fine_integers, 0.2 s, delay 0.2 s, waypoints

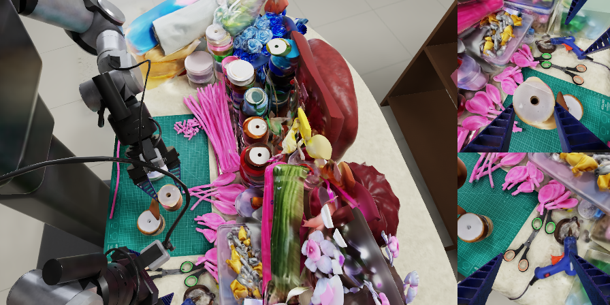R 267 -295 123, 34 24 -91, 58 -82 0, 100. L 294 -113 147, 31 -70 -64, -91 -40 0, 52. Camera 435 -368 886, 2 44 -90, 100 -7 -2
26719,-29506,12302,-28117,-8924,-6159,9967,29417,-11255,14748,20905,-13618,9723,5250

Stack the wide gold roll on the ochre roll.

26714,-29431,12297,-28060,-8937,-6265,10044,23820,-13559,12666,19767,-14765,9201,1272
